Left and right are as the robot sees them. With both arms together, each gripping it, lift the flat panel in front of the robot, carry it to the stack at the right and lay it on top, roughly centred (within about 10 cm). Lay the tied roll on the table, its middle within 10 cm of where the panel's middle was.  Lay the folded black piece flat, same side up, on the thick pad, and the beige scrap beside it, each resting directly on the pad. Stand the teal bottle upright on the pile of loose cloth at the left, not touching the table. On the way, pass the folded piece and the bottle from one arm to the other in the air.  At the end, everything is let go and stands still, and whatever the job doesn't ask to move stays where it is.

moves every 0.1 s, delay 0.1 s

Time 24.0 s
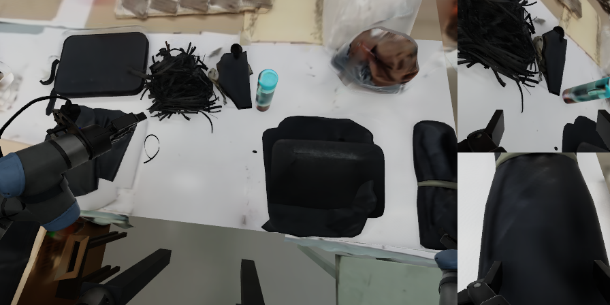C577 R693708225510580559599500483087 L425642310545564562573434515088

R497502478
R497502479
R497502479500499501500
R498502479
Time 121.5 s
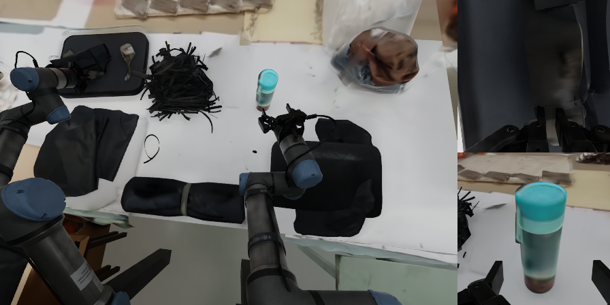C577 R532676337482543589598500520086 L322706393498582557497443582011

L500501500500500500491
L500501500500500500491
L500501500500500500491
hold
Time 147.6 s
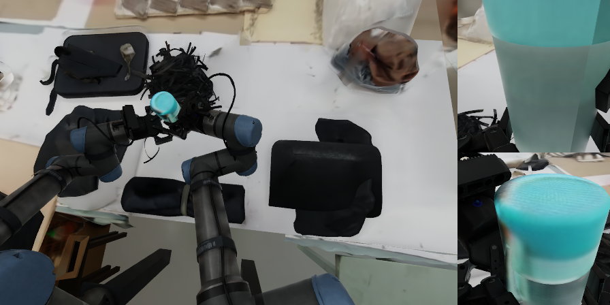C577 R441656323417542537540500591071 L448669323589531534536500407071

L499502501500500500460
L500502501500500500460
hold
hold
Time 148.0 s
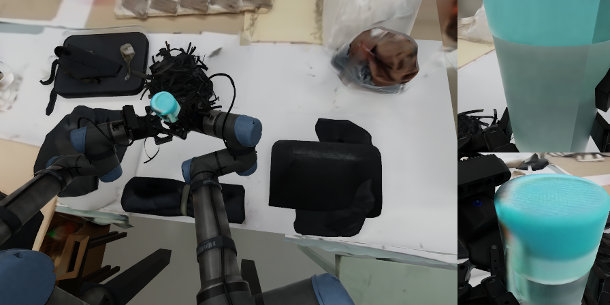C577 R441656323417542537541500591071 L448669323589531534536500407071

hold
hold
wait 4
R500500500500500500516
R500500500500500500516
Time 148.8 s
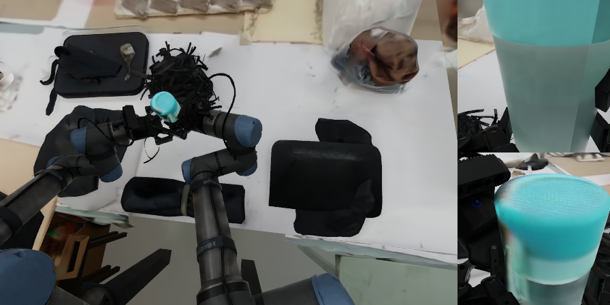C577 R441656323417542537541500591071 L448670323589531534536500407071

R500500500500500500516
R500500500500500500512
hold
hold
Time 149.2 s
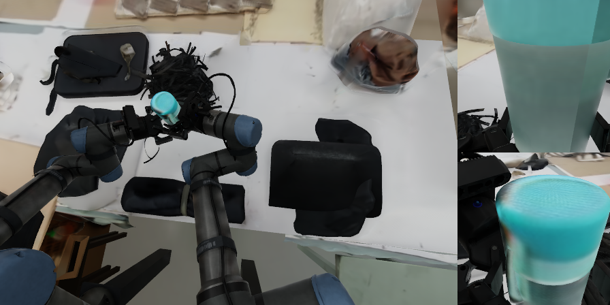C577 R441656323417542537541500591087 L448670323589531534536500407071

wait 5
R506497497
R512493494
R525487489
R533483486
R544481482499503499500 L491499497
R550480480499506499500 L483499494
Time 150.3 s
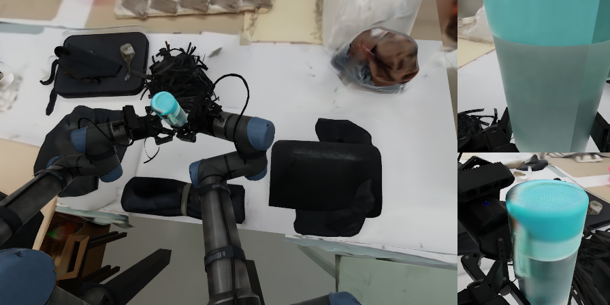C577 R450652319417542537541500591087 L448670323589531534536500407071

R559482479499512499500 L464500490500499500490
R563484480499515498500 L453500488500498500490
R565486481499518498500 L436501488500490500490
R564486481499518498500 L428502490500484500490
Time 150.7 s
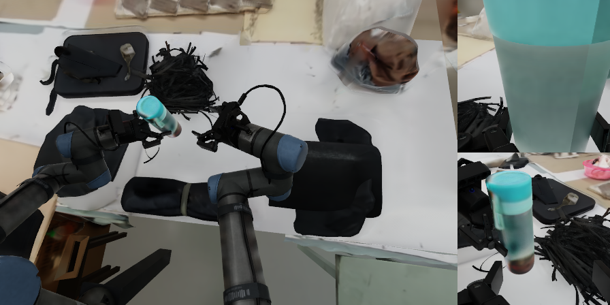C577 R471645311424544548554501584087 L434670319588531536538500408071

R555489484499516499500 L421504492500479500490
R546491486499513498500 L421504493500479500490
R531494491499509499500 L421504493500478500490
R523496493499507499500 L421504494500478500490
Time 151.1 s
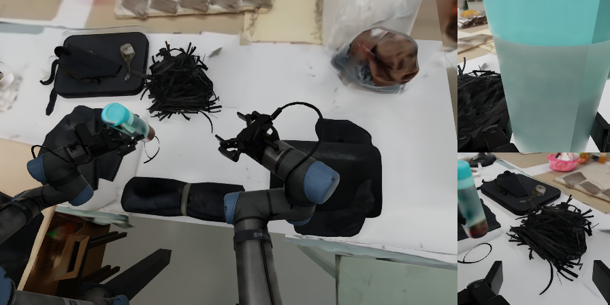C577 R491641306436546561569500573087 L407671316576531557560500420071

R511498497499503500500 L420504493500478500490
R505499498 L420504493500478500490
L420504493500478500490
L420504493500478500490
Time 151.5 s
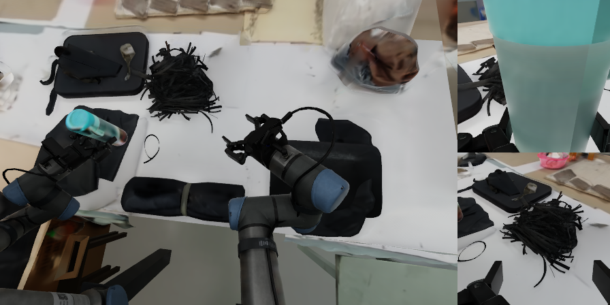C577 R495640305438547563572500570087 L377673313558531576579500439071

L420504493500478500490
L420504492500478500490
L421505492500478500490
L421507492499478500490
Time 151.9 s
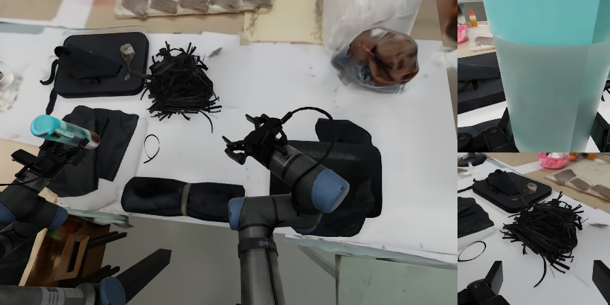C577 R495640305438547563572501570087 L348674311535530589593500463071

L428515494499480500490
L435523496499482500490
L451535499500486500490
L461540501500489500490
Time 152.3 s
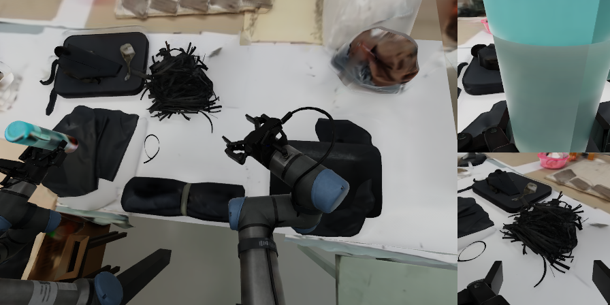C577 R495640305438547563572501570087 L323680309512531594599500487071

L473541502500492500490
L477538502500493500490
L487528501500496500490
L493521500
